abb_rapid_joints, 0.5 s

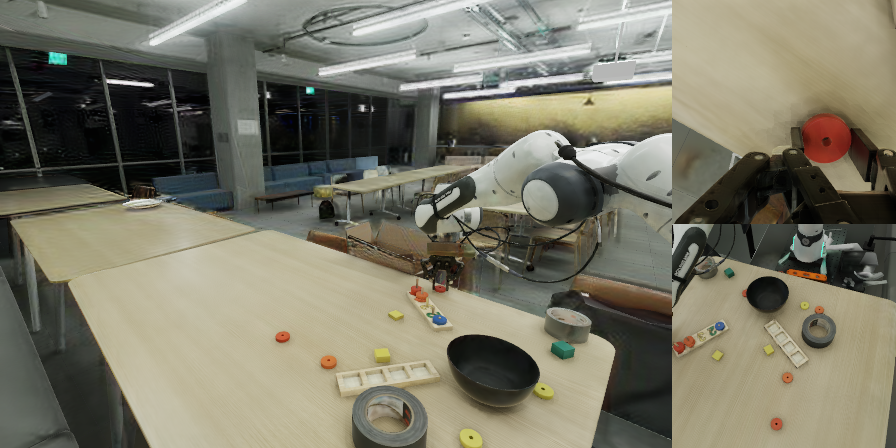R joints -20 53 -15 -71 14 124 19, 652 -388 17, 0 -1 -100, 84 55 0, 36. Camera 189 554 508, 69 -68 -26, -71 -71 -1
MoveAbsJ [-20.1,52.7,-15.5,-71.5,14.3,124.1,19.3], vmax, fine, tool0;
g_MoveTo 36.1;

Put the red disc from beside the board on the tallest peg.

MoveAbsJ [-17.1,43.4,-14.2,-73.7,10.5,117.4,11.9], vmax, fine, tool0;
g_MoveTo 20.3;
